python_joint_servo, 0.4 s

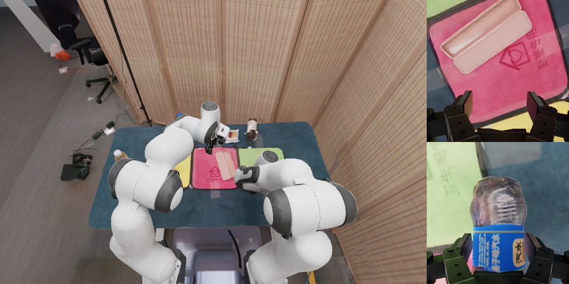R joints 27 -3 -22 -161 17 160 44, 375 -204 92, 3 12 -99, -99 15 -1, 57. L joints -28 13 5 -115 -2 129 43, 545 10 211, 1 -1 -100, -94 35 -1, 59. Camera -116 -26 1214, 57 3 -82, 1 -100 -2
right.servo_j([0.479, -0.061, -0.377, -2.818, 0.297, 2.791, 0.761])
right.gripper.move(0.057)
left.servo_j([-0.495, 0.231, 0.086, -2.008, -0.035, 2.250, 0.755])
left.gripper.move(0.059)

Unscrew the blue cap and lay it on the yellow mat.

right.servo_j([0.536, 0.005, -0.590, -2.648, 0.979, 2.501, 0.043])
right.gripper.move(0.018)
left.servo_j([-0.551, 0.213, 0.046, -1.937, -0.011, 2.152, 0.675])
left.gripper.move(0.060)
